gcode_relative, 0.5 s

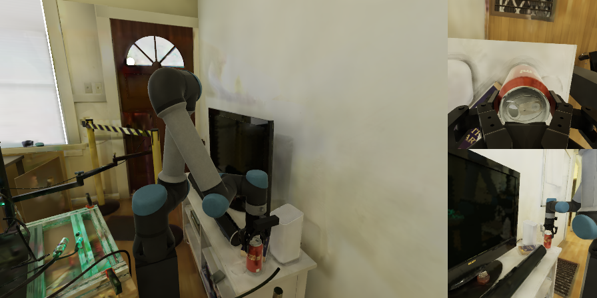R 353 -137 103, 0 0 -100, -100 0 0, 60. Camera -44 -722 676, 40 88 -25, 91 -42 0

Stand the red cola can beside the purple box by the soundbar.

G91 G1 X0.1 Y0.4 Z0.4 A-0.1 B0.1 C0.2 S85.0
